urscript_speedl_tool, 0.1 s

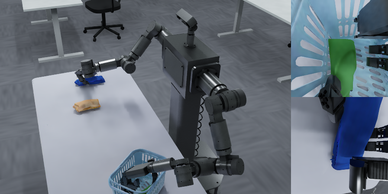R -411 1248 2043, 21 98 -2, -21 2 -98, 64, tips -58 -55 143, -78 -132 143, -52 -146 140, -6 -90 64. L -14 1211 1005, 36 88 -30, -93 35 -8, 81, tips -57 68 138, -75 157 130, -55 188 129, -11 105 33. Base. Camera 1276, 0 56 83, 100 0 0

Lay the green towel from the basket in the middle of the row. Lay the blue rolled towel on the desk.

speedl(in_tool([-0.002, 0.003, -0.020, 0.00, 0.00, 0.00]), a=5) # right
rq_move(160) # right
set_thumb([0.000, 0.000, 0.000]) # right
set_index([0.000, 0.000, 0.000]) # right
set_middle([0.000, 0.000, 0.000]) # right
set_ring([0.000, 0.000, 0.000]) # right
speedl(in_tool([-0.041, 0.029, 0.032, 0.04, 0.03, 0.00]), a=5) # left
rq_move(130) # left
set_thumb([0.009, 0.073, -0.046]) # left
set_index([0.058, -0.118, -0.022]) # left
set_middle([0.064, -0.125, 0.007]) # left
set_ring([0.000, 0.000, 0.000]) # left
set_base([0.001, 0.001, 0.01])
